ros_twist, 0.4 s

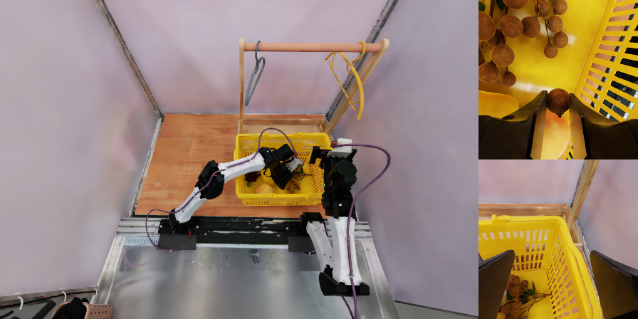R 244 -342 329, 98 -19 -5, -18 -97 15, 89. L 190 -199 89, -15 -56 -82, -87 -32 38, 27. Camera -175 -4 956, 51 2 -86, 2 -100 -2

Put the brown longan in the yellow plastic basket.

right_twist: {linear: {x: 0.000, y: 0.000, z: 0.001}, angular: {x: 0.00, y: 0.00, z: 0.00}}
right_gripper: {position: 0.089}
left_twist: {linear: {x: -0.008, y: -0.004, z: -0.027}, angular: {x: 0.04, y: 0.01, z: 0.00}}
left_gripper: {position: 0.016}
